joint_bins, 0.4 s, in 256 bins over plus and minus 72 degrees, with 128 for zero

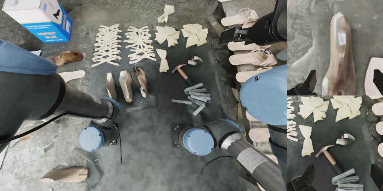R joints -73 -55 -113 -76 82 16, 379 -317 410, 46 -2 -89, -4 -100 0, 88. L joints -21 -96 -123 -46 97 -41, 268 659 103, -6 15 -99, 94 34 -1, 88. Camera 88 -3 751, 23 2 -97, 2 -100 -2

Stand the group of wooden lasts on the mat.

128 128 128 128 128 128 255 131 123 124 137 123 134 255
